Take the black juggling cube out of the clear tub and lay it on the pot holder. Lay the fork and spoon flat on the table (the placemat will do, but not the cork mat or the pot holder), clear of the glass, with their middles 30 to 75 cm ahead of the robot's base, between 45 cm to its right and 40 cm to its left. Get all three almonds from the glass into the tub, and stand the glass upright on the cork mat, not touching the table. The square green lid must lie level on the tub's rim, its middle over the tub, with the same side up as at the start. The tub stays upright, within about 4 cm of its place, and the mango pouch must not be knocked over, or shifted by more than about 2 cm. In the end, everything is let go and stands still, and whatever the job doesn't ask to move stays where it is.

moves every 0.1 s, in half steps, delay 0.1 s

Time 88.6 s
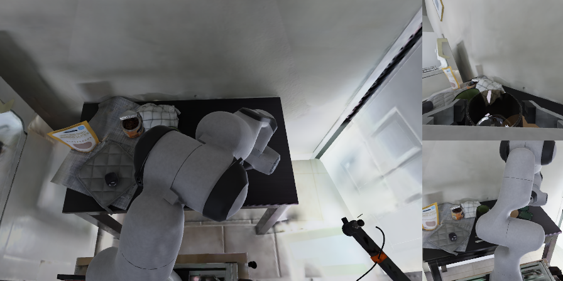C563 R496737389426526562567516573072e491626301

R512546563532498495490
R511542539520502499490
R508526525513502503490
R507512521511504504490
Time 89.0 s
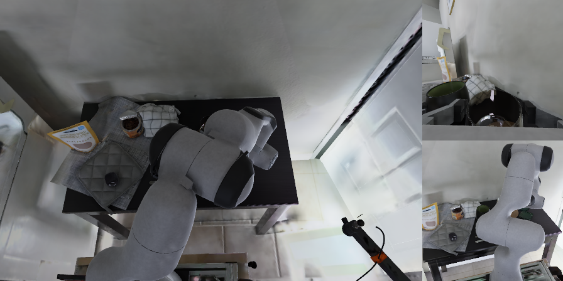C563 R496746397425522563565502576072e495636309

R504500519509504504490
R504496519509504504490
R504494518507504505490
R502498516507504505490
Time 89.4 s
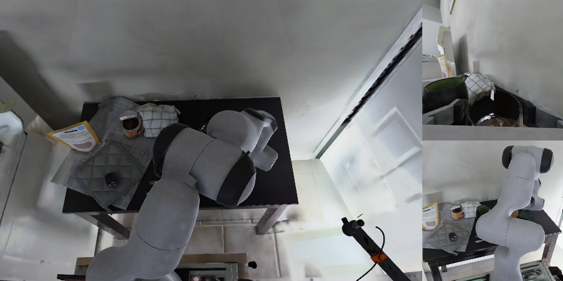C563 R497748397425521563565501576072e496638310

R502500516507504505490
R502502516507504505490
R502504516507504505490
R502506516507504505490
R502506516507504505490
R502506516507504503490
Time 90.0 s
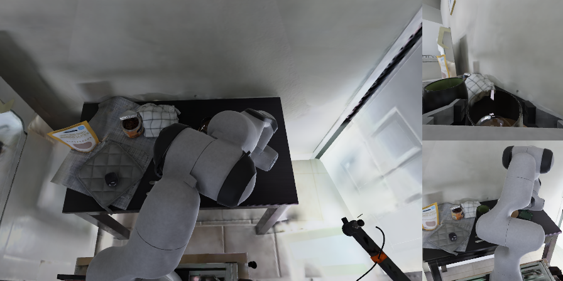C563 R497748397425520563565501576072e496638310

R502506516507504503490
R502506516507504503490
R502506516507504503490
R501506512505504503490
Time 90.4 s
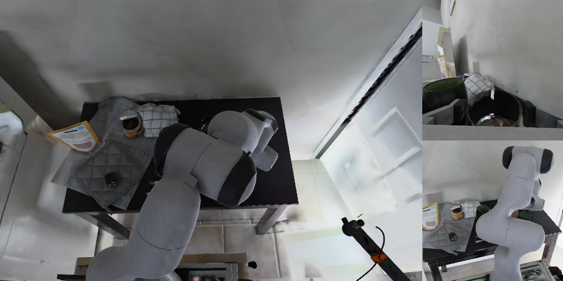C563 R497748398425519564565501576072e496639310

R500506508
R501506504
R500506500
R500506500
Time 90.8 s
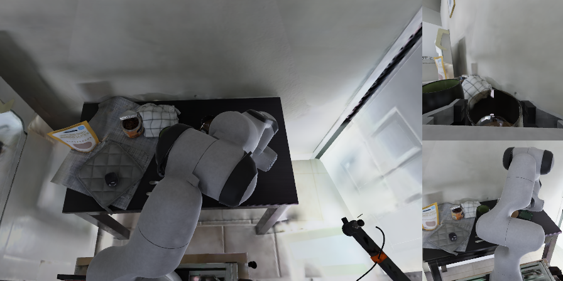C563 R497748399426517565566501575072e497640311

R500506500
R500506500500500498514
R500506500500500498507
R500506500500500498506
hold
R500496500
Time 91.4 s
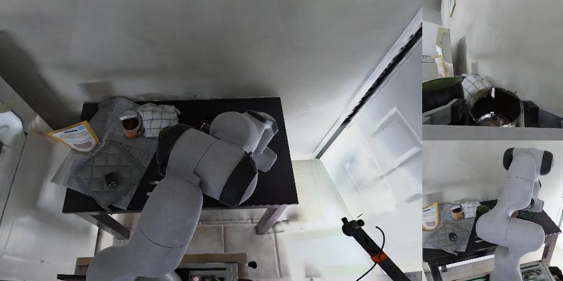C563 R497750399426517565566500575077e497641311

R500490500
R503482497
R506476492
R516456482
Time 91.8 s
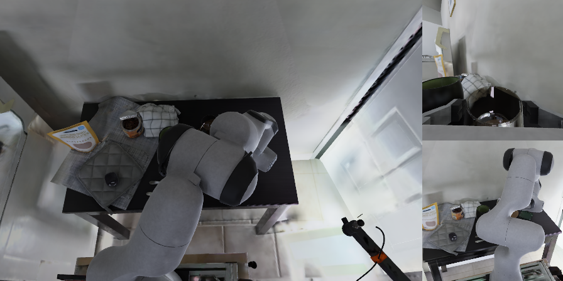C563 R497750400426517565566500575077e497641311

R526436469
R543440464473508500500
R551450455449516499500
R554464451428522500500
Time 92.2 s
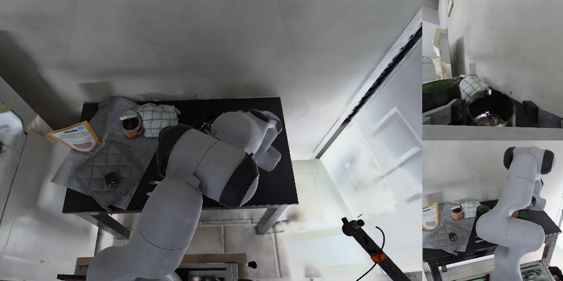C563 R503746399428519567568502573077e497639309

R550472450418524498500
R542480451416526499500
R539486454418528498500
R537494457421534495500
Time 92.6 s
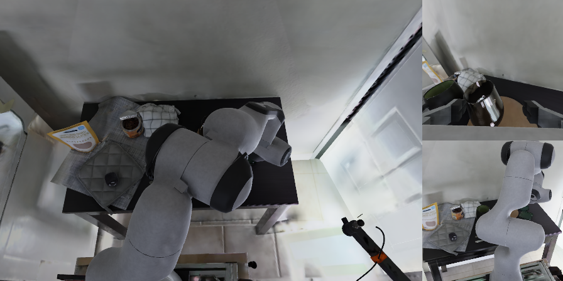C563 R513745395437545564577527558077e492631306

R539500456423540495500
R541506456424546493490
R541510456426550490490
R539512456429554487489
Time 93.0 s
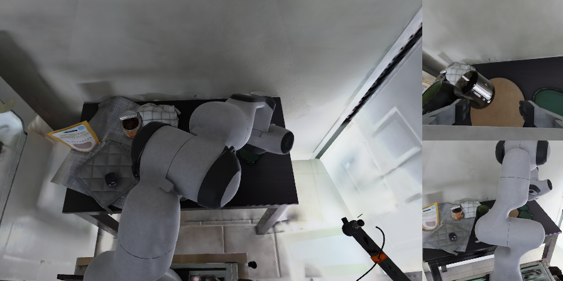C563 R521747392451569553587540527065e486628306

R540514458433556486500
R538518459439556483485
R538522461441558483500
R541532462440560481486
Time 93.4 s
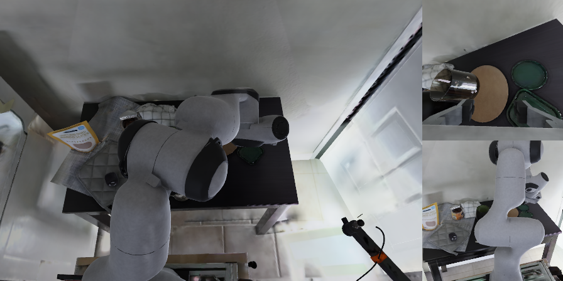C563 R527751388470587539592537489047e480628309

R543542465440560479500
R544552469441560476487
R546558477443558476500
R542560486456546477500
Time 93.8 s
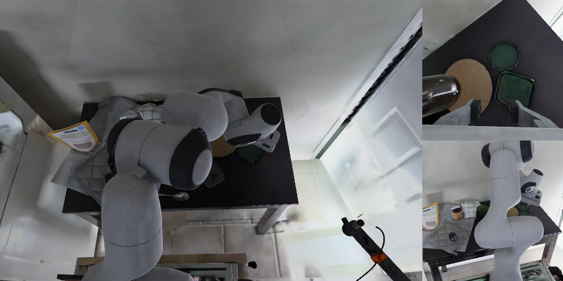C563 R532756383486597518586521454030e473631314

R533558490467536481506
R525554492476526485500
R521548491481520488500
R517532494486514491500e496532519
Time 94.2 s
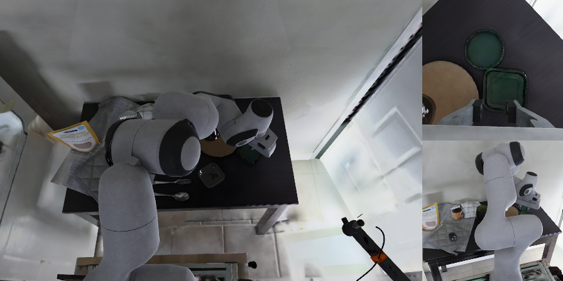C563 R535765382495600505578507438030e468640321

R515520494490510492500e501520512
R514506497492508494500
R512500497495506495500
R510496498495506495500
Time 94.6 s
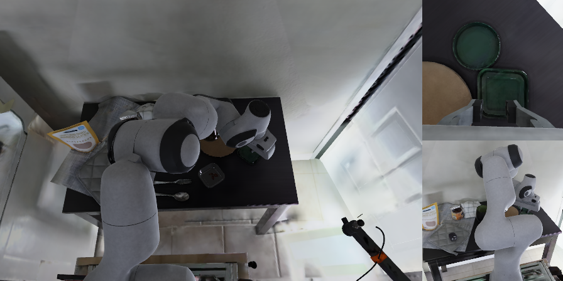C563 R536769382498600502576503435030e468643323

R509496496495506495500
R509498496495506495500
R509498494495506497500
R509498496497504497500
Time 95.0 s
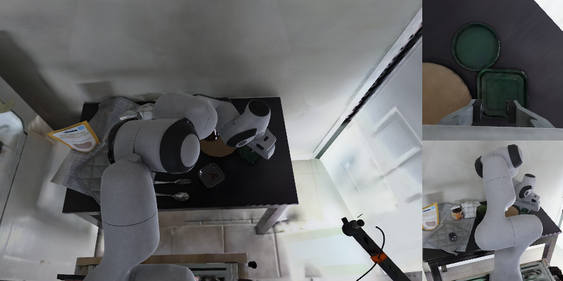C563 R536768382498600501576502435030e468644323

R507498496
R507498496
R503500497
R502500498
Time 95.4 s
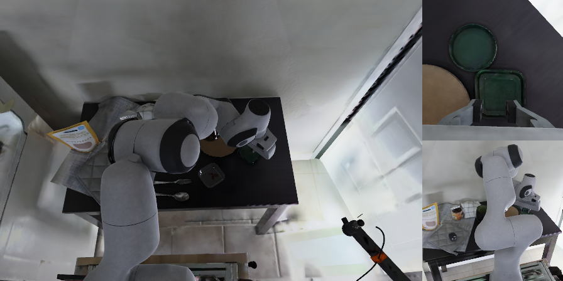C563 R537768382499600500575500433030e468644323

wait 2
R500504500
R500508500
R502518502
R502526502
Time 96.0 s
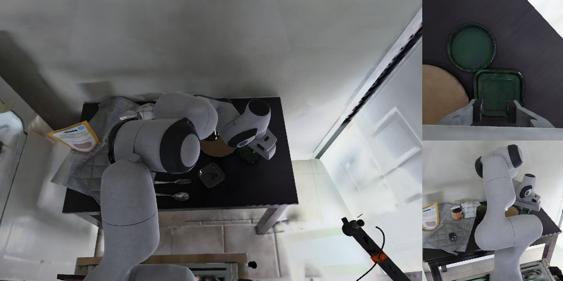C563 R537769382500600500575500433030e468644323

R503526503
R501526506
R502524508
R500520510
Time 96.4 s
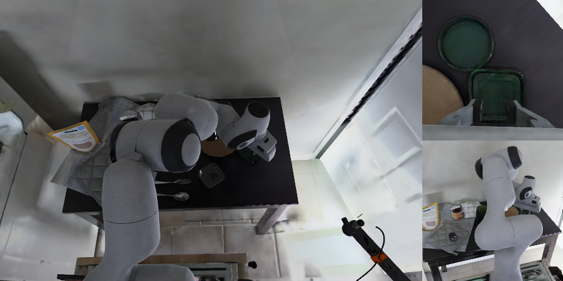C563 R538772381501600498575498434030e468646324

R500518510
R498514511
R498512509
R498510509
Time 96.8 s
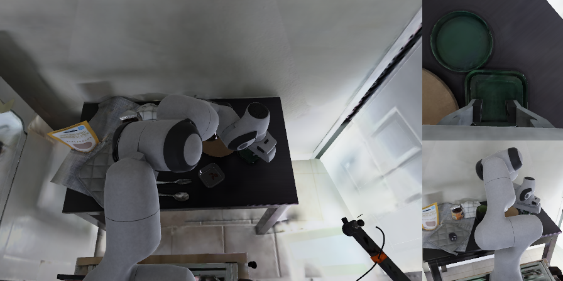C563 R538774381501600498575498434030e469648325

R496508509
R496508509505502503500
R496508509505502503500
R496508509505502503500
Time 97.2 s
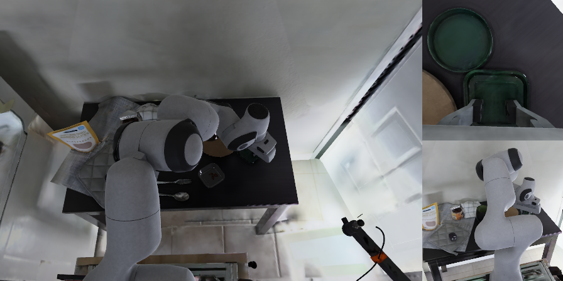C563 R538775381501600498575498434030e469648325

R496508509505502503500
R496508509505502503500
R496508509505502503500
R496508509505502503500
R496508509505502503500
R496508509505502503500
R496508509505502505500
R497508507505502503500
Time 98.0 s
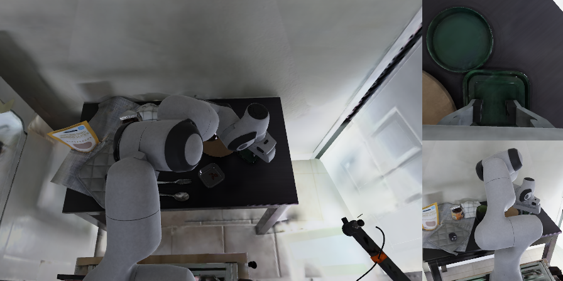C563 R538775381501600498575498434030e469649325

R497508505
R498508500
R498506500
R498506498
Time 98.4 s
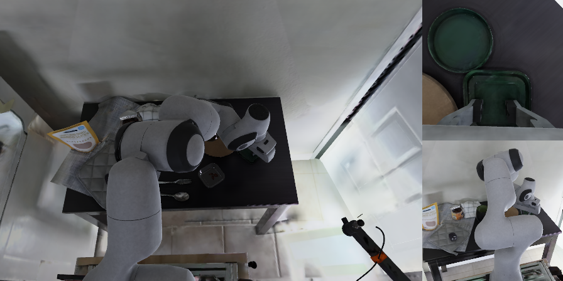C563 R538775382500600500574500432030e470649325

R498506498
R499506496
R498506492
R500508484500500500500
R502508475500504500500
R503508460500508500500
R504508446498512500500
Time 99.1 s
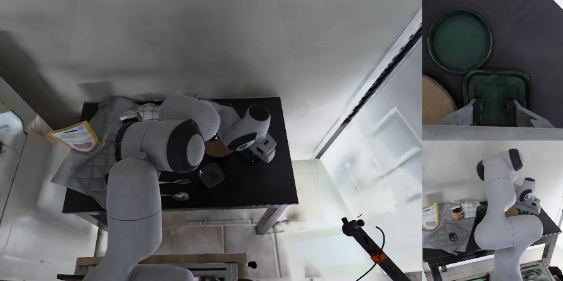C563 R538776382500600501572501431030e470649325

R506508429496518501500
R506508410494524501500
R504508399495530503500
R500508393493536504500
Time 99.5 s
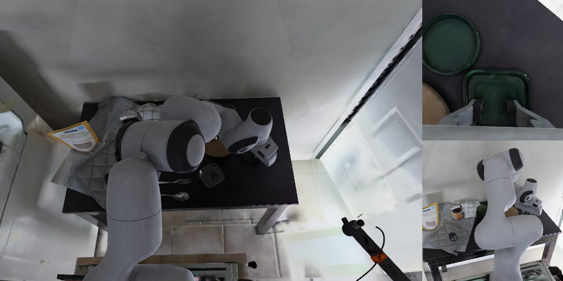C563 R541775379501600503567501426030e470648325

R500500500500500500500
R500500500500500500500
R495498507
R497500503
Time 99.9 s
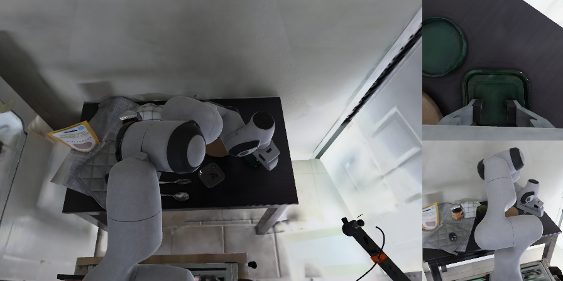C563 R542775377502600504563502422030e471648325

hold
hold
hold
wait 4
R499498496
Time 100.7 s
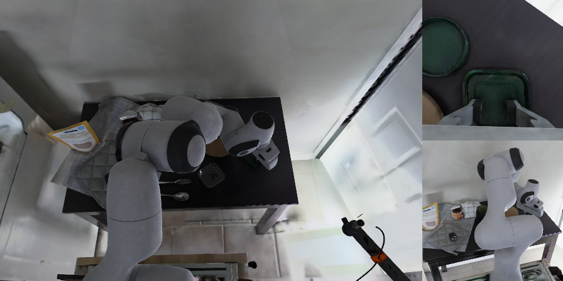C563 R542775377502600504563502423030e471648325

R500500492498500500500
R499500488
R500500482497502503500
R501500475495504503500
R501502467493506504500
R503502458493510504500
R503502450491514504500
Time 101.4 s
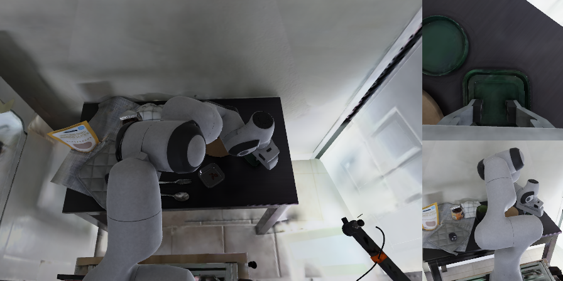C563 R542775377502600503564502423030e471648325

R502502444491518504500
R499502441493520504500
R496502437493522504500
R494502436495524505500
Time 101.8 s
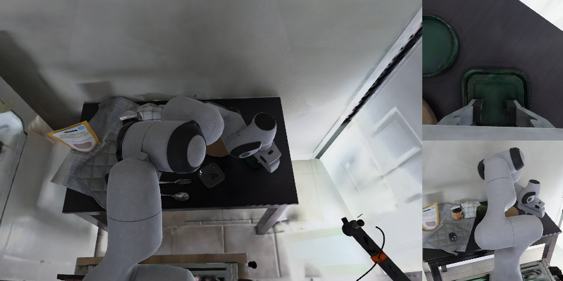C563 R544775374502600502561500421030e471648325

R491502432495524505500
R489502433495526505500
R489502433497526505500
R489502433497526505500
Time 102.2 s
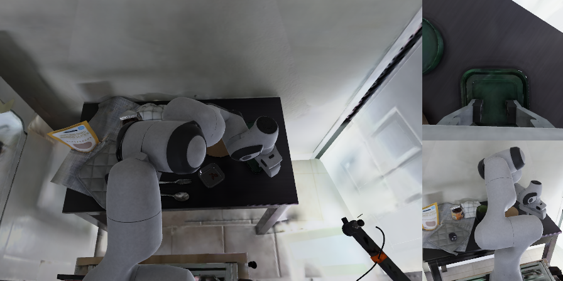C563 R545776370501600501555500417030e471647324

R487502433497526505500
R487502433497526503500
R487502433498526502500
R487500433498526502500
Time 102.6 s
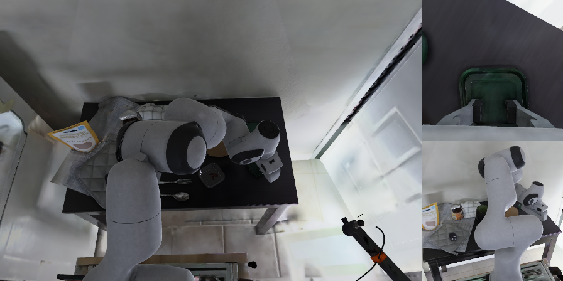C563 R545776365501600500549500413030e471645324

R486500431498526502500
R486500431498526502500
R487500433498526502500
R487500433498526502500
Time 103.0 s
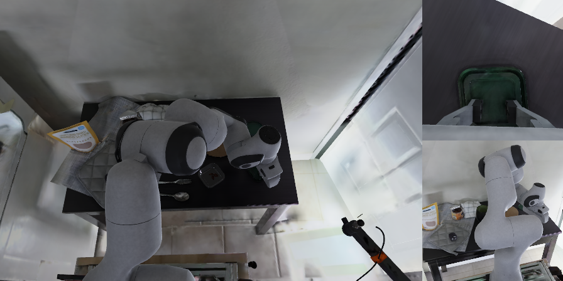C563 R546776361501600500542500409030e471644323

R485500436497526505500
R485500436497526505500
R485500436499526504500
R485500436499526504500
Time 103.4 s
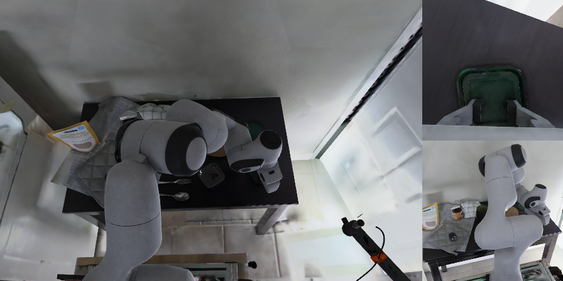C563 R546776356501600500536500407030e472643322

R485500434498526502500
R485500434498526502500
R485500436498526502500e509474484
R485500436499526504500e509474484
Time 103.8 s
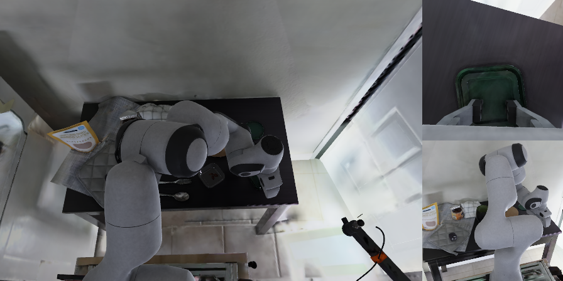C563 R547776351501600500529500404030e472642321

R485500436499526504500
R484500438499526504500
R482500438499526504500
R480500441499526504500
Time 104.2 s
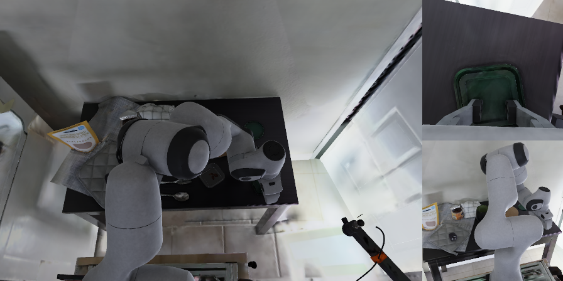C563 R548776346501600500521500402031e473641321

R480500441498526502500
R482500438498526502500
R481500437498524502500
R481500435499522504500
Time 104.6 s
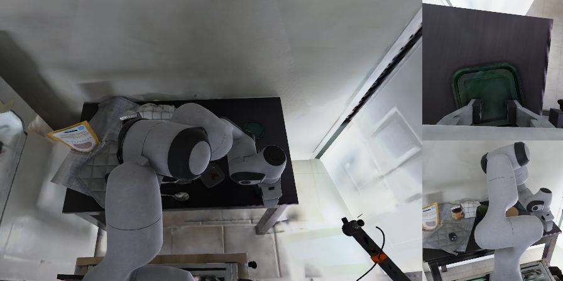C563 R548776343502600500514500401031e474640320

R481500437499520504500
R481500443499518504500
R482500447499516504500
R480500449499514504500
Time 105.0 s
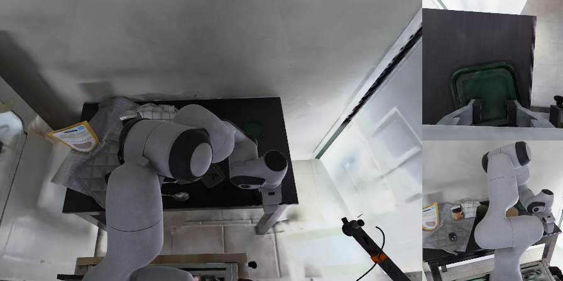C563 R548776338501600500509500400031e475639319

R481498453499512504500
R481498453499510504500
R481498453498508502500
R480498455500508502500
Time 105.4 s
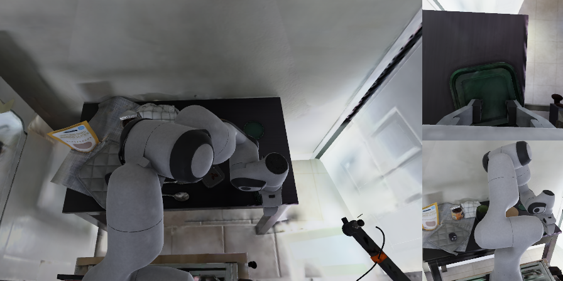C563 R549776336501600500507499400031e475638319

R480498459501508504500
R479498464501506504500
R478498466501506504500
R478498468501506504500
